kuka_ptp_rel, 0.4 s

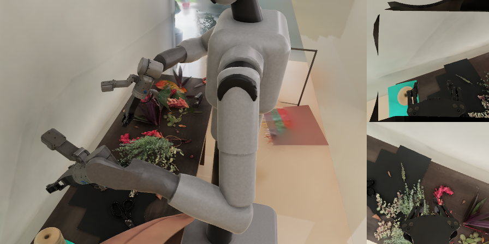R joints 43 32 -66 -107 107 48 -65, 424 -30 169, 42 22 -88, 44 -90 -2, 23. L joints 9 25 -18 -116 -9 57 -33, 461 322 231, 77 -22 -60, -27 -96 1, 72. Camera -2 744 848, 18 -76 -62, -97 -23 0

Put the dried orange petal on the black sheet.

R: PTP_REL {A1 -1.70, A2 8.23, A3 -0.67, A4 -5.60, A5 1.77, A6 -4.15, A7 0.21}
R: GRIP(24.7)
